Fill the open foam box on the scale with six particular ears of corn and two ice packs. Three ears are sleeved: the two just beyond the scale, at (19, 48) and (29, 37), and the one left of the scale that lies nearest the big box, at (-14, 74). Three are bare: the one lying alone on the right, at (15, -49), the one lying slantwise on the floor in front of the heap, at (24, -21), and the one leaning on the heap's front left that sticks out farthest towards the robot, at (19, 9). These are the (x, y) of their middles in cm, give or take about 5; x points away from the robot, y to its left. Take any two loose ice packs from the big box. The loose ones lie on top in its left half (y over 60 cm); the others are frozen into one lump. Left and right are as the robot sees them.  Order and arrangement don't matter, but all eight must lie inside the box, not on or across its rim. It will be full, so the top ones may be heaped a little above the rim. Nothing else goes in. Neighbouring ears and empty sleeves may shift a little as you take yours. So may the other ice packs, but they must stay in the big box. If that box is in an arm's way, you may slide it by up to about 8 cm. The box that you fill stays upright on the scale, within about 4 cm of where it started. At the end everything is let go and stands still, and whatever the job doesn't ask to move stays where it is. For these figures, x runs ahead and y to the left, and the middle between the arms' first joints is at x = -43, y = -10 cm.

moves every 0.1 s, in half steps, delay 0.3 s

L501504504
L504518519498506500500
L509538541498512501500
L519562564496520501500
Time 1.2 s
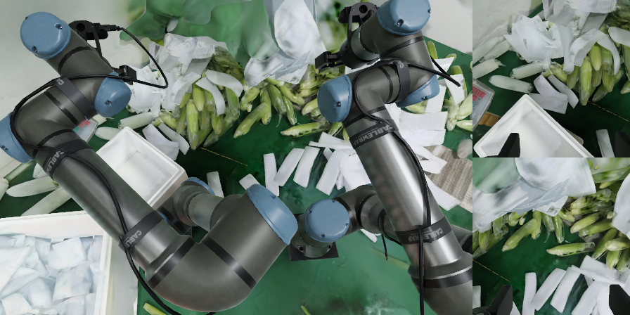C562 R572649403495587548600500509088 L417649391495588548600501509087

L536584583493524502500
L555606598491528502500
L582626604491532502500
L609646602493536504500
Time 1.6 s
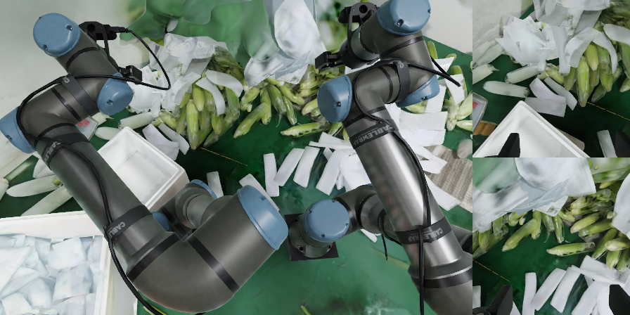C562 R572649403495587548600500509088 L418655397497588547600502503087

L641662591493540504500
L668676573492540506500
L690684548492542506500
L703688518492542508500
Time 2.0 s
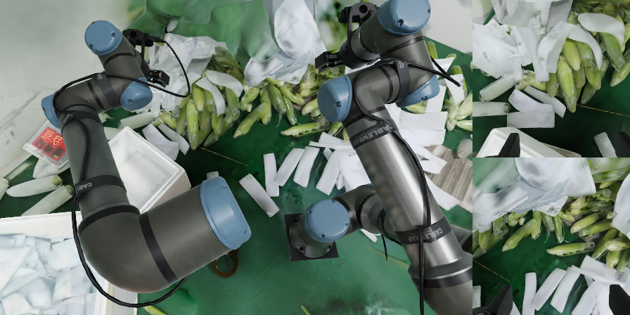C562 R572649403495587548600500509088 L435680417505591542598503480087

L709684485494542509500
L704678455496540509500
L690664427498538510500
L670650409498536510500
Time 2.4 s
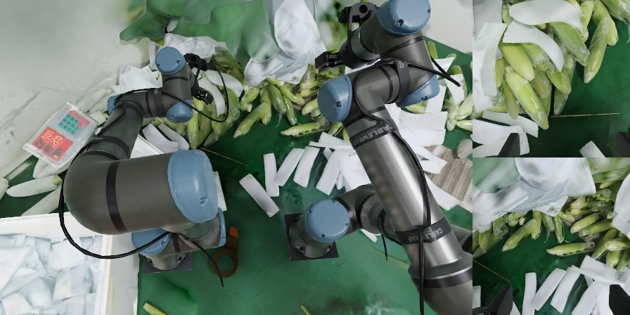C562 R572649403495587548600500509088 L469713425511593535589506455087

L646630399498532508500
L617612401499528506500
L589588410499522506500
L562564429499516504500
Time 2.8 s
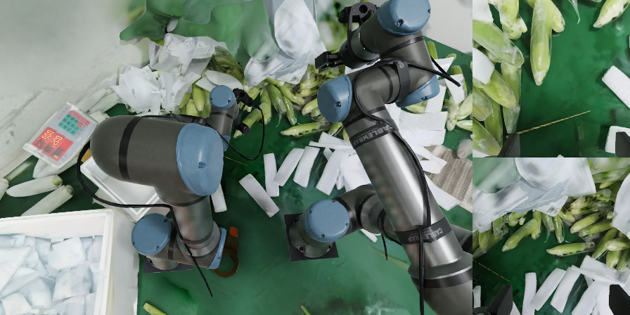C562 R572649403495587548600500509088 L503742412514594531575510435087

L538538454500510502500
L515518479
L503504495
hold
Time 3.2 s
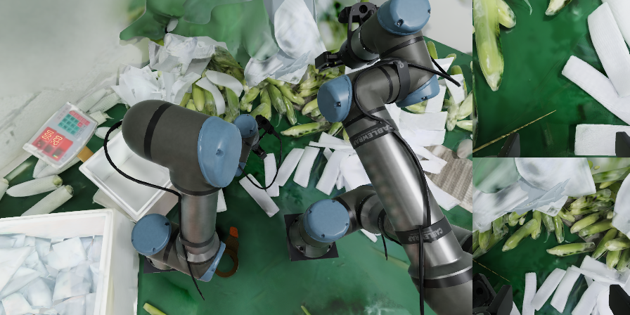C562 R572649403495587548600500509088 L518757397515595528565512425087

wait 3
L506502508502502500500
L524506530504506501500
L550512566506514501500
L576522596508520500500
L597534618510526500500
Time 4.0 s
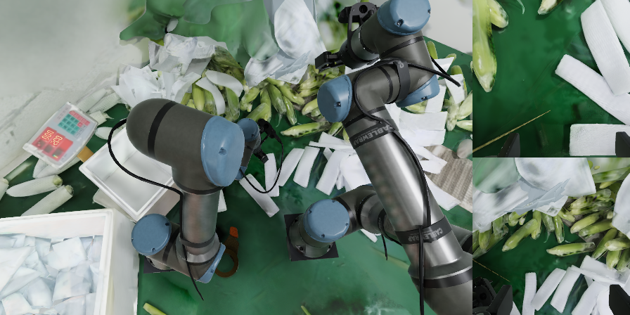C562 R572649403495587548600500509088 L520759396515595528564512424087

L617548629512530501500
L630560634512532501500
L638572628514534501500
L640582620514534501500
